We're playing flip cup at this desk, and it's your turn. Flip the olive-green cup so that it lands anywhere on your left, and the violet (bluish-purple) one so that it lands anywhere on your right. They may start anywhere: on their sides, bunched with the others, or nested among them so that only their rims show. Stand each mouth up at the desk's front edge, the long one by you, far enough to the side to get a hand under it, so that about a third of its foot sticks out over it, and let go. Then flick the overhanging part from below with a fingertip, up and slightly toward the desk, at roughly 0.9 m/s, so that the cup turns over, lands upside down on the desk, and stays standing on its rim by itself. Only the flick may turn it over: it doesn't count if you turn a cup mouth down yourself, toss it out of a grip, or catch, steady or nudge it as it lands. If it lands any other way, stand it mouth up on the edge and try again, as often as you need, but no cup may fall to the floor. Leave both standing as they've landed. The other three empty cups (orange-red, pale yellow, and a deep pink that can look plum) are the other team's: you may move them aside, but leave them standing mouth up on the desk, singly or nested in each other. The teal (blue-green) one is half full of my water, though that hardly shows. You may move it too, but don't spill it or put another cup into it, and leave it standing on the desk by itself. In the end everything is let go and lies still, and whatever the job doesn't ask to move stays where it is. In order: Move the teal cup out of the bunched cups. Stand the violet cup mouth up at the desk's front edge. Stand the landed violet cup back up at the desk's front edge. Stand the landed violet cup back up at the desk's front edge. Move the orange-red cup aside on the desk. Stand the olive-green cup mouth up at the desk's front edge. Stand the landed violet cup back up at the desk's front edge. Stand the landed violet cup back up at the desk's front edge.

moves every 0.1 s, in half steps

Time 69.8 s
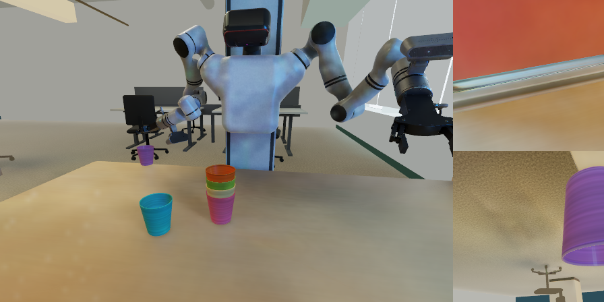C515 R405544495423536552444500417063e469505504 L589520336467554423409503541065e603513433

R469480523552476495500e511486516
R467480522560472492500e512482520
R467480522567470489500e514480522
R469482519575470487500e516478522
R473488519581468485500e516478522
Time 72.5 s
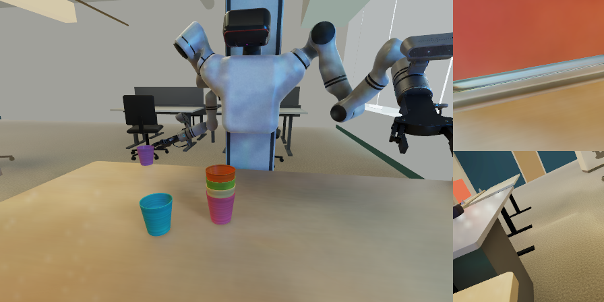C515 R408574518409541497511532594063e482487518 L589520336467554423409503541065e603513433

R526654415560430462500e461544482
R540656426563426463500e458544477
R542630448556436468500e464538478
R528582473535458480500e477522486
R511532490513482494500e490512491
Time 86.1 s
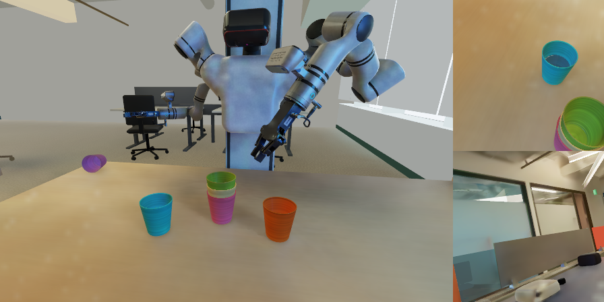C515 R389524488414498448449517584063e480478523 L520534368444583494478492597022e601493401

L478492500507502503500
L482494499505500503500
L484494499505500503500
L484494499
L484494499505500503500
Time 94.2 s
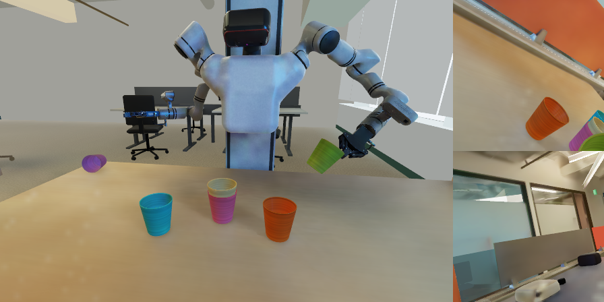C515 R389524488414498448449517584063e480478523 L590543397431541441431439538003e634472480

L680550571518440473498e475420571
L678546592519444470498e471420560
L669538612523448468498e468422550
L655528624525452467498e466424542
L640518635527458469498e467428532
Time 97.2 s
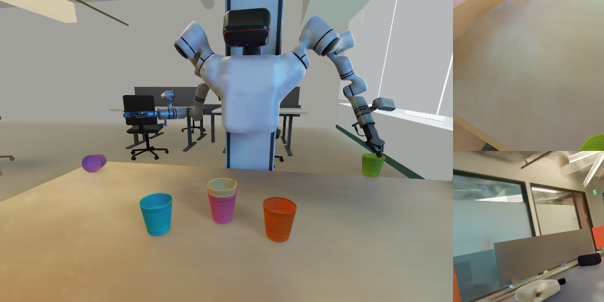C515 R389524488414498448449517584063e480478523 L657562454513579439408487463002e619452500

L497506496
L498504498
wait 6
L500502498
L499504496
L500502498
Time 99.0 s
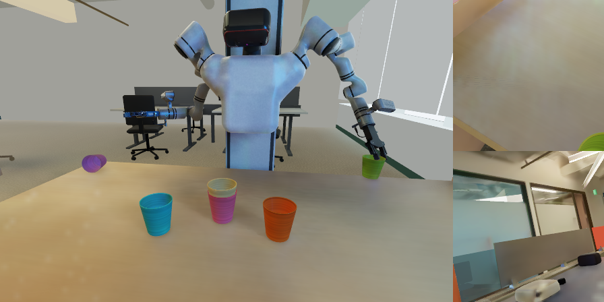C515 R389524488414498448449517584063e480478523 L657563453513578439408486463047e619453500

L500500500500500500522
L500500500500500500511
hold
hold
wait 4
L498484511
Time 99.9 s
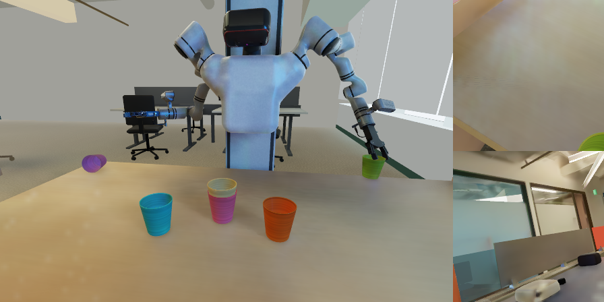C515 R389524488414498448449517584063e480478523 L657563453513578439408486463063e619453500

L495466521
L499456529
L499456531
L494472548
L491490566
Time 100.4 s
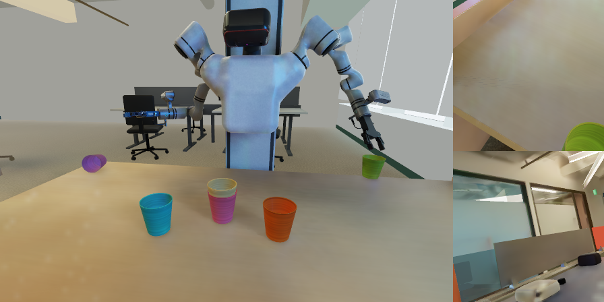C515 R389524488414498448449517584063e480478523 L655554462513578439408487464063e616447502

L488500573
L489500546
L490500536
L491498534
L491500534
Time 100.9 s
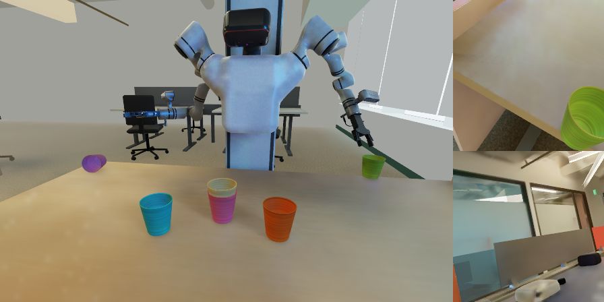C515 R389524488414498448449517584063e480478523 L653554475513579440408487463063e613451504

L494500523
L495502519
L496500515
L496500513
L496500511
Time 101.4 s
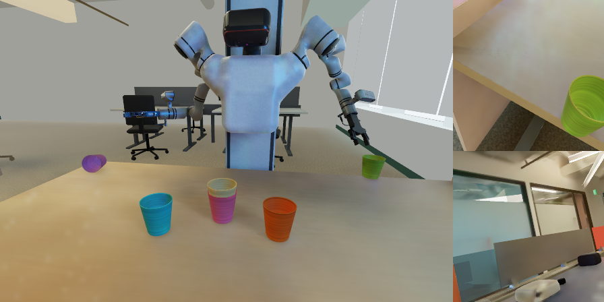C515 R389524488414498448449517584063e480478523 L652554480513579440408487463063e613454504

L496500513
L496500513
L497500509
hold
hold
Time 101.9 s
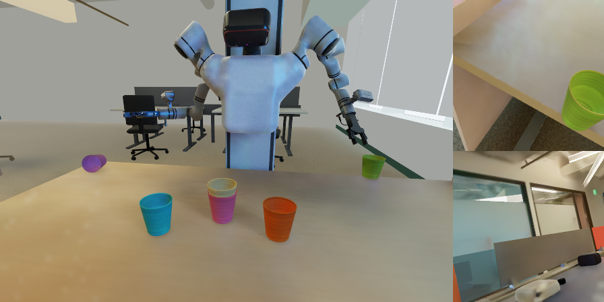C515 R389524488414498448449517584063e480478523 L652554482513579439408487463063e612456504

hold
hold
L501504496e500504500
L512514484495496493500e496516501
L526526471489492482500e490532504
L533540464484486476500e483552505
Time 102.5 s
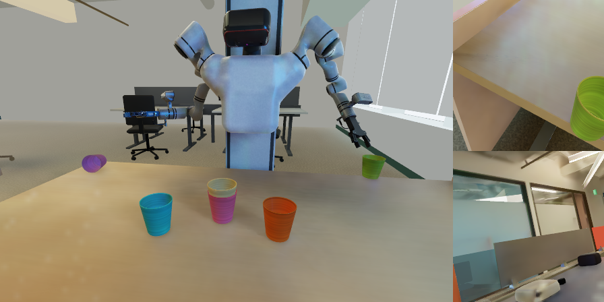C515 R389524488414498448449517584063e480478523 L655558478521574436408493461063e611460505

L536552463484478474500e476566502
L533564468486472474500e471572499
L524576474488466478500e467578495
L511588482493464483500e462580488
L490598489498462490500e459578485
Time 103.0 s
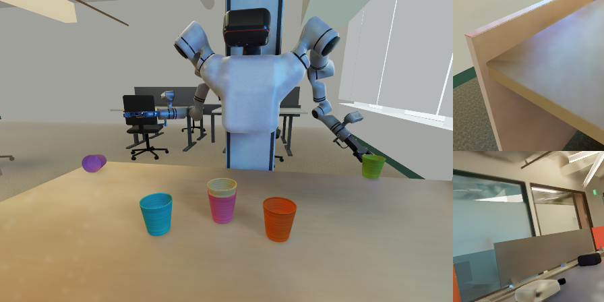C515 R389524488414498448449517584063e480478523 L661576473552561440421508439063e603478503

L469606495504464497500e458572481
L449608496505466505500e458566477
L438600494506470509500e462556476
L434588493506476513500e466546477
L442568491506484511500e473532482
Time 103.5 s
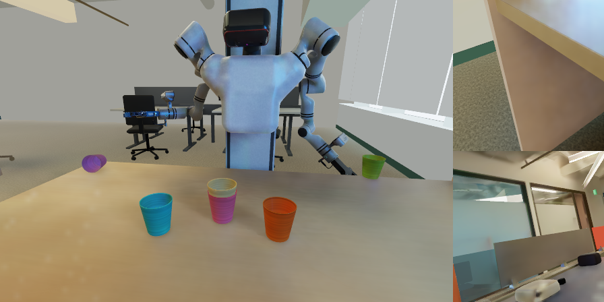C515 R389524488414498448449517584063e480478523 L650599472562566458436510423063e594492499

L463540496503490508500e484520488
L486516498501496504500e495508495
hold
hold
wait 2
L520472488491496493500e499494504
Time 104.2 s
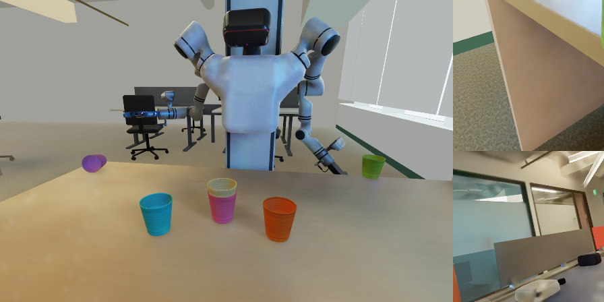C515 R389524488414498448449517584063e480478523 L645603470562568460439509421063e592494498

L566394459466494479500e493476519
L612288429441496461500e488452536
L616202420428504447500e483434545
L564304457458506464500e488458528
L530304461462516468500e486458523
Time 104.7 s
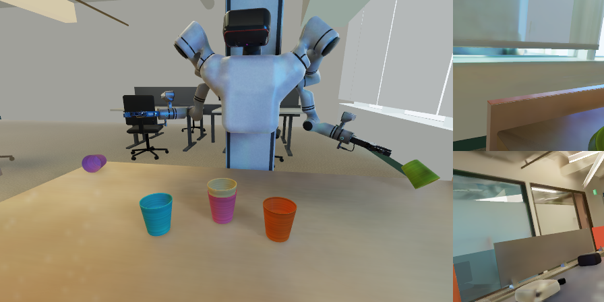C515 R389524488414498448449517584063e480478523 L666557455575526439439491421063e590485504

L509264446454524465500e480450526
L497298460466522465500e485456521
L492424489490510488500e493480509
L498486500
hold
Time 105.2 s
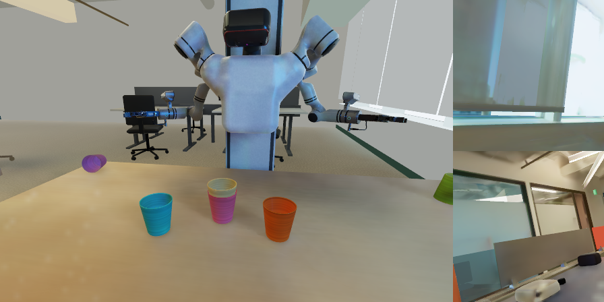C515 R389524488414498448449517584063e480478523 L666523447569498427428486432063e587478508

hold
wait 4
R495496497501500504500e498504498
R478482491498504511500e491514495
R457464485493508519500e481526493
R438446480488512526500e469540487
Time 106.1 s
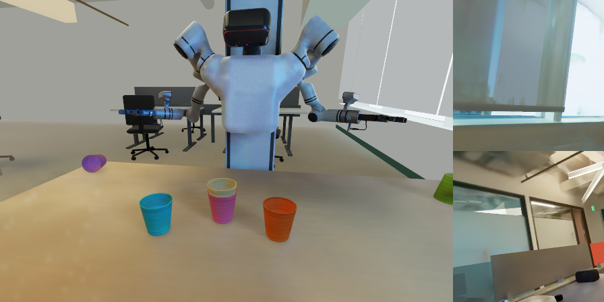C515 R385520487413491451450514586063e478480522 L666523448569498427428486432063e587477508

R427432478483516533500e462552480
R422424481478522536500e456562469
R423424487474530537500e451568460
R426430494469536534500e449570450
R431442501464538524500e449570440
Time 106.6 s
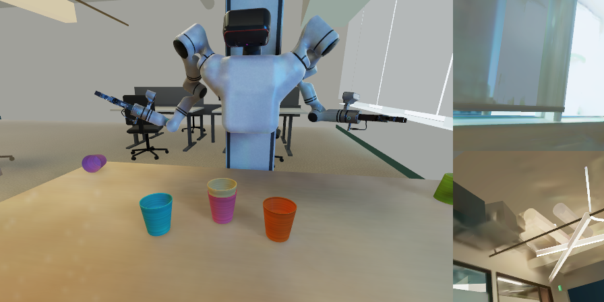C515 R363500485413454482471518594063e466497512 L666523448569498427428486432063e587477508

R439464508460542517500e452566431
R445492509458544505500e452562419
R454524504456544493500e459558412
R463552496457540483500e466550406
R472578480457534473500e472542403
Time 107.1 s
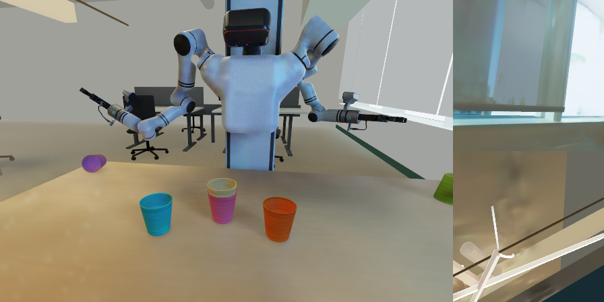C515 R351503488415459533510549587063e456511491 L666523448569498427428486432063e587477508

R481596461458528466500e478534402
R490608441461520462500e484526405
R498612425464514457500e491518412
R507606420469508459500e497512421
R514592415474500464500e501506433
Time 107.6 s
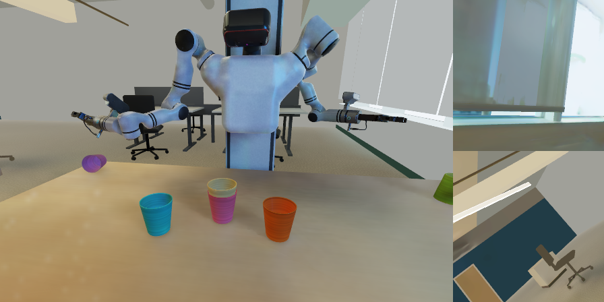C515 R350529472415502552542561567063e452516470 L666523448569498427428486432063e587477508

R517576422479498469500e505504446
R516554439484498476500e503502459
R512532462489498486500e502500475
R506514485495500495500e502500489
R502504498
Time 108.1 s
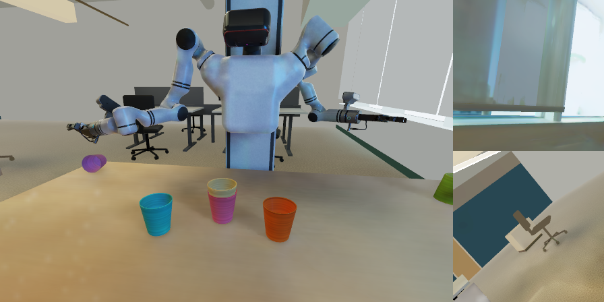C515 R352539462416519550550561561063e453517462 L666523448569498427428486432063e587477508

hold
hold
hold
R499510508499506494500e492498491
R502540526496522478500e472490466
R515578532489538459500e449476436
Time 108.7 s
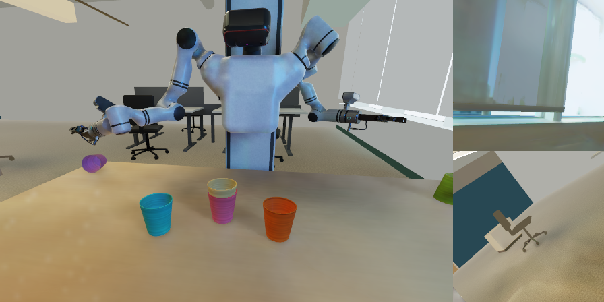C515 R353545466425530559564555554063e449515457 L666523448569498427428486432063e587477508

R543602505478542443500e437460413
R574608459470538432500e440450407
R589592424467528437500e452446417
R569554428474516456500e470460444
R528518463487506482500e488482476
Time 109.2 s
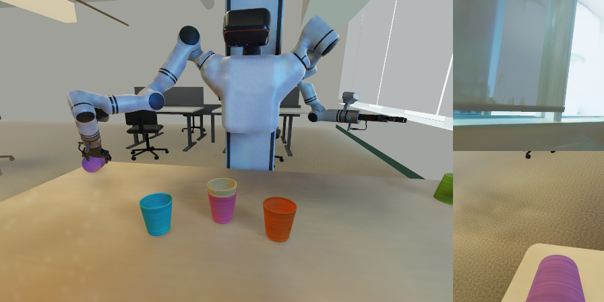C515 R371567457466570563594523525063e438505440 L666523448569498427428486432063e587477508

R505502491
hold
hold
hold
hold
R505508507502500500460
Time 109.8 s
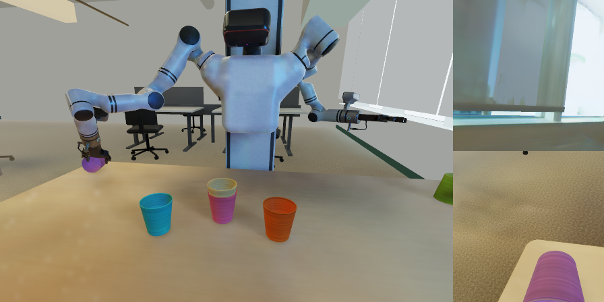C515 R371567457467571562594523524058e438505439 L666523448569498427428486432063e587477508

R510516512502500500460
R503520518502500500470
R493520519500500500489
R489518518
R489518518
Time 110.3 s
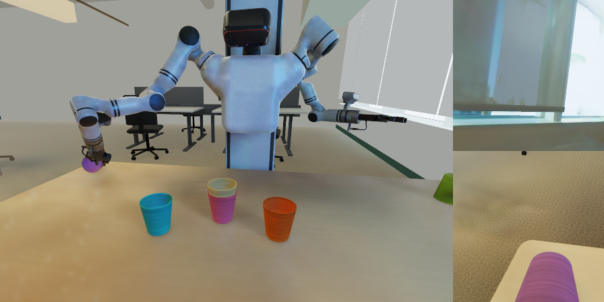C515 R371572461467571563594522524022e438506441 L666523448569498427428486432063e587477508

R491512510
R493510509
R491510510
R494512511
R493510509
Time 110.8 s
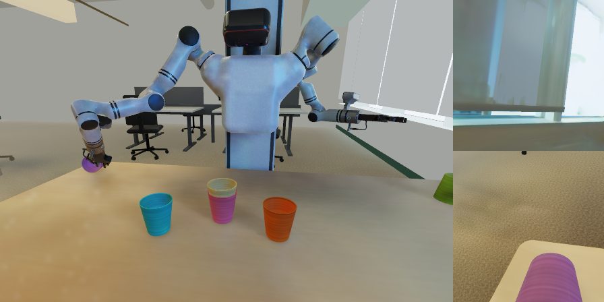C515 R369575463467571563594522524022e437506443 L666523448569498427428486432063e587477508

R493510509
R493510509
R493510509
R495504505
hold
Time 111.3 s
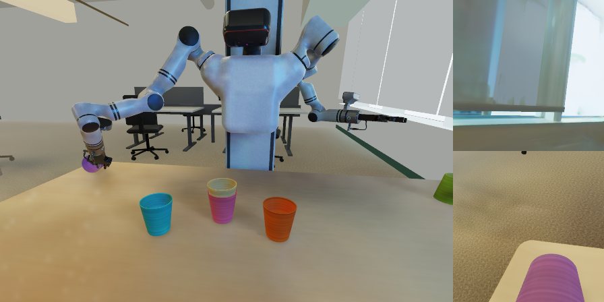C515 R369577465467571563594522524022e437506443 L666523448569498427428486432063e587477508

hold
hold
R498500500500500502477
R500500500500500502477
R500500500500500500488
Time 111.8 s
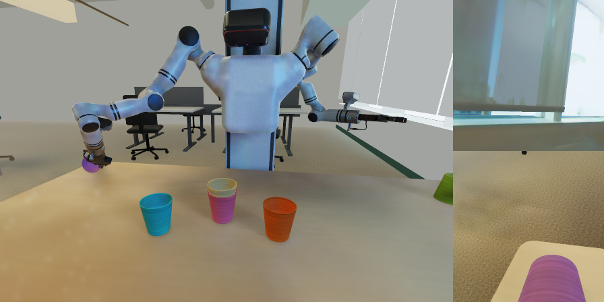C515 R368577465467570563594523524003e437506444 L666523448569498427428486432063e587477508

hold
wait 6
R500476500
R500450500
R498438502
R503440504
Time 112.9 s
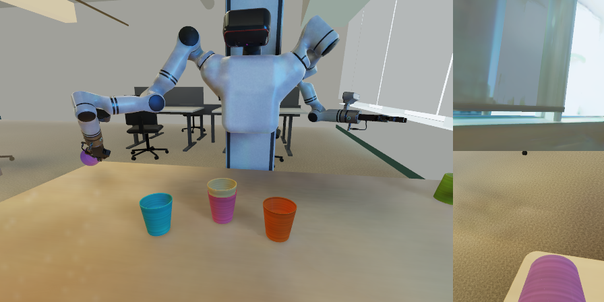C515 R368569465467571562594522524003e437507444 L666523448569498427428486432063e587477508

R500464502
R498488502
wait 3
Re502502502
R500498502499504504497e502502502
R503496504497508509497e502502502
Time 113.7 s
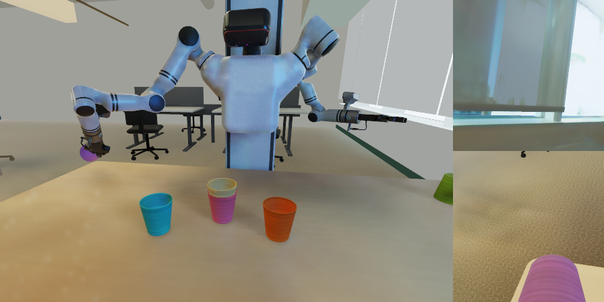C515 R368564465467571563594525522003e438507444 L666523448569498427428486432063e587477508

R505496505496514511497e504504501
R507496507492520513497e504502501
R509496507490522516497e506504501
R509494507489526520497e509506503
R514494510488530522497e509506503
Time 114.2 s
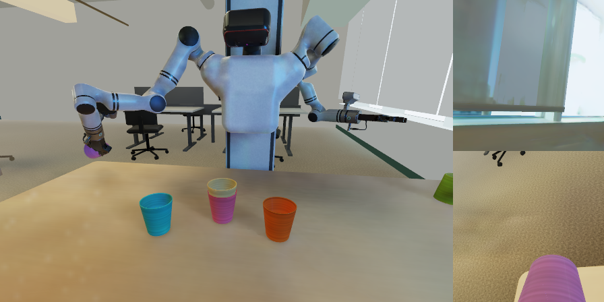C515 R370563467469571563592540500003e439508445 L666523448569498427428486432063e587477508

R514492512486534527497e509506503
R516494513487536529497e509506503
R518494513487538529497e509506503
R519492515485542529497e508504501
R519492517485544531497e508504501
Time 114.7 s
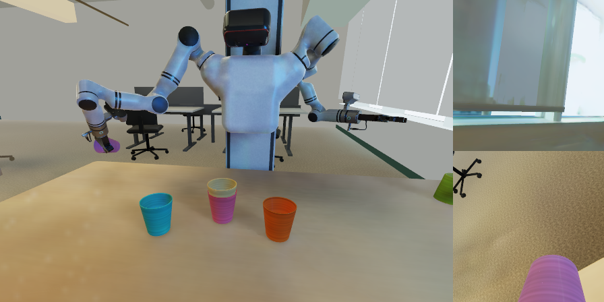C515 R374560470473572564571560464003e440509445 L666523448569498427428486432063e587477508

R521492517485546533497e509506503
R525492516484548535497e511506502
R526492520486550535497e511506502
R528492520486550535497e511506502
R528492520486552537497e512506502
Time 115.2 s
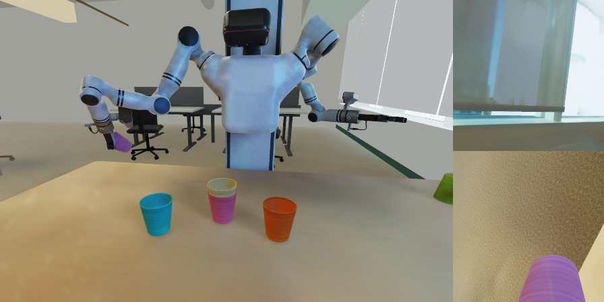C515 R380558475478573565525569431003e443510446 L666523448569498427428486432063e587477508

R530492521486552537497e512506502
R530492521488552536497e511506502
R530492521490552536497e511506502
R530494521489552534497e511506502
R532494521489550534497e511506502
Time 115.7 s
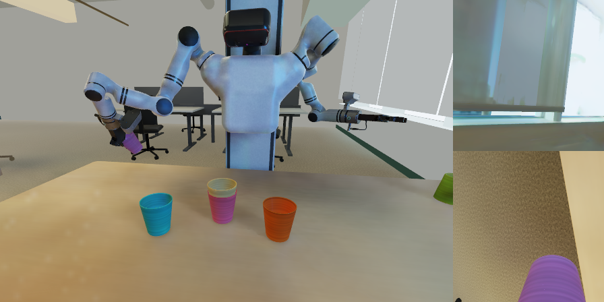C515 R387556480485574566467559426003e445511446 L666523448569498427428486432063e587477508

R532494521491550534497e511506504
R532494519491550534497e511506502
R529494517493546532497e511504502
R531496517495544529497e511504502
R531496515494542527497e509504503
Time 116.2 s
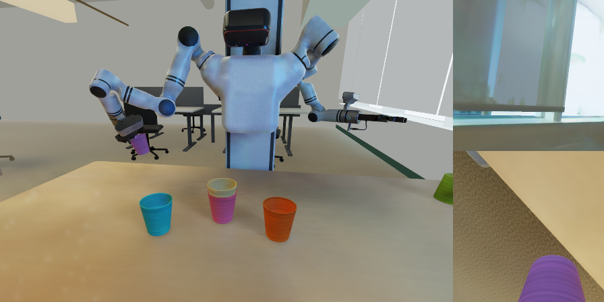C515 R395554484491575566424537447003e447512447 L666523448569498427428486432063e587477508

R527496516496540525497e507504503
R525496514496536523497e506502501
R522496512497532521497e508502501
R520498509499528518497e506502501
R517498507498524514497e506502501
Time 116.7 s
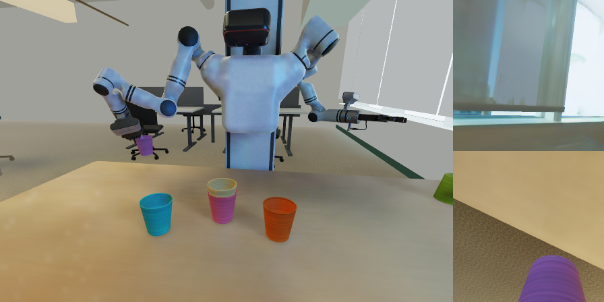C515 R400553487496576565406520472003e449513447 L666523448569498427428486432063e587477508

R515498508498518512497e504502501
R511498506499514508497e504502501
R509500503499508504497e502500502
Re500500500
hold
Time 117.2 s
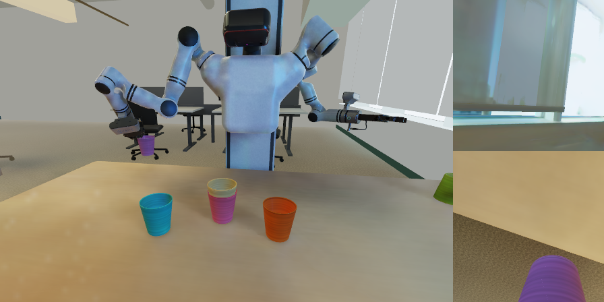C515 R402553488497576565403514479003e449513447 L666523448569498427428486432063e587477508

hold
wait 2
R500520500
R500536500
R502538500498500500497
R502530500
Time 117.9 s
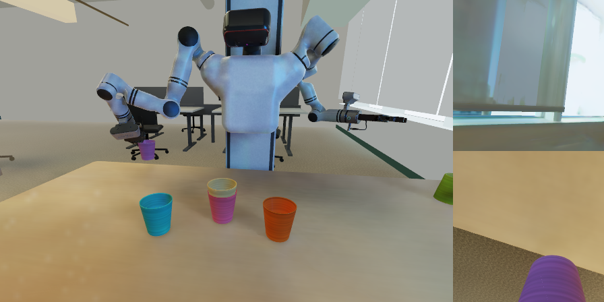C515 R402559488497577564403513480003e452514447 L666523448569498427428486432063e587477508

R500524500
R500520500e510500488
R500510500e510498486
R499508496
R498512498
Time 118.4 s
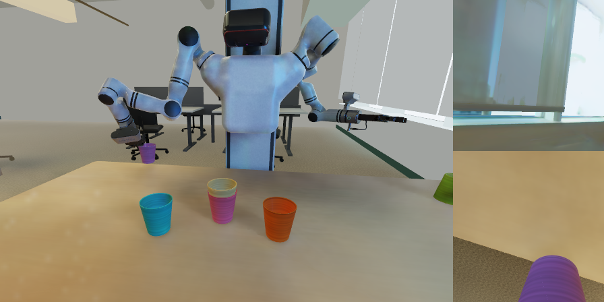C515 R402562488497577564403513480003e453514446 L666523448569498427428486432063e587477508

R500516500
R500516500
R500510500
R500504500
hold
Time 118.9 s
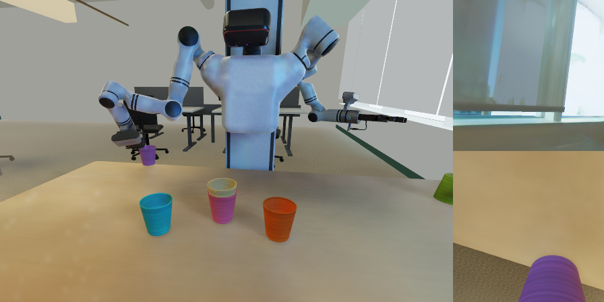C515 R402565488497577564403513480003e454514446 L666523448569498427428486432063e587477508

hold
R500502500498500500540
R500502500498500500540
R500500500500498500540
R498500498500498500533
R498500498500500500521
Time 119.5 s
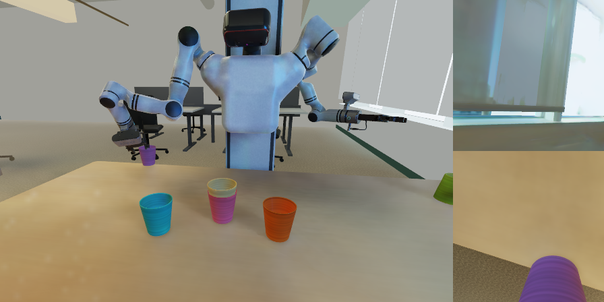C515 R402565488497577564403513480053e454515446 L666523448569498427428486432063e587477508

R500500500500500500510
hold
hold
hold
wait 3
R500482488
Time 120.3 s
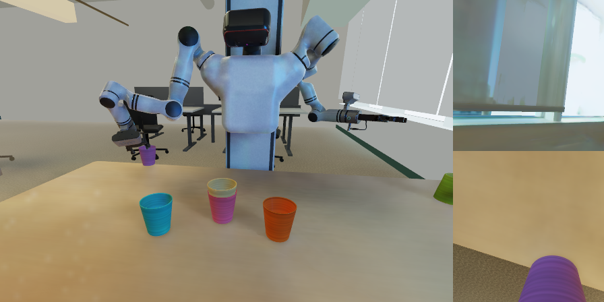C515 R402564488497577564403513480063e454514446 L666523448569498427428486432063e587477508

R500466478
R497458470
R499458470
R502454502
R504450534
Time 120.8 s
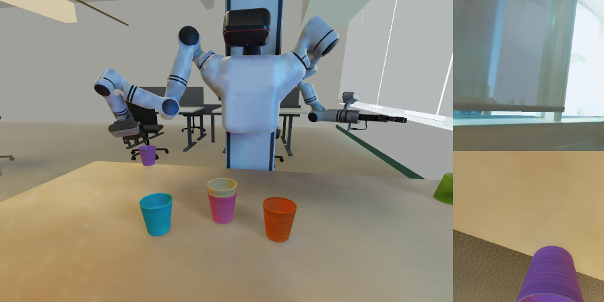C515 R403554485497577563403514478063e452513443 L666523448569498427428486432063e587477508

R507450552e491496495
R507450552e490492489
R502470526
R499490506
hold
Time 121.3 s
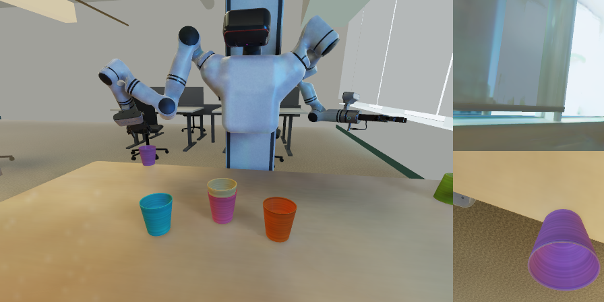C515 R404546492497577564403513479063e450512443 L666523448569498427428486432063e587477508

hold
R497498505502498500500e498500502
R489490518508494499500e498504511
R476478538519486495500e496506523
R465466559529478491500e496510535
R457454572538472487500e496512547
R451442581548468484500e498514559
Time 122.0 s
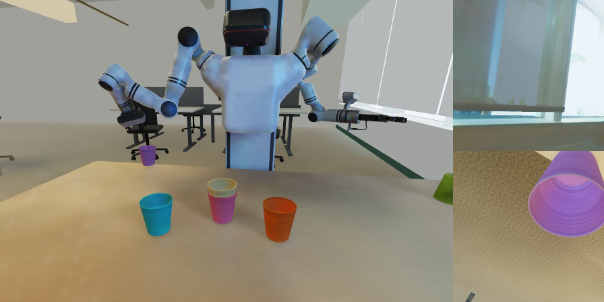C515 R395538504488560579410527465063e449514451 L666523448569498427428486432063e587477508

R447436584555466477500e501512567
R445430582562464471500e504510574
R444426576567462464500e510508582
R447430570572462456500e514504587
R449440561575464449500e521498590
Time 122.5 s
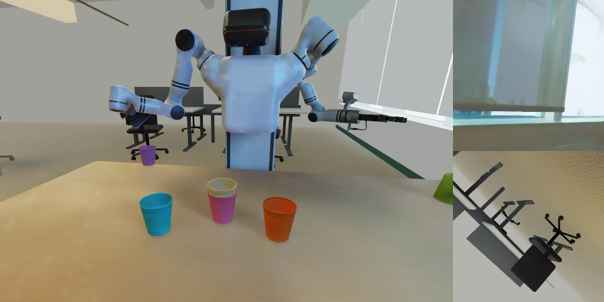C515 R381522520470520593436569465063e451516468 L666523448569498427428486432063e587477508

R454454550578466442500e525492591
R463470543579468436500e531486590
R472490539578472432500e539482587
R484512539578476430500e542476580
R494534537575480429500e543472574
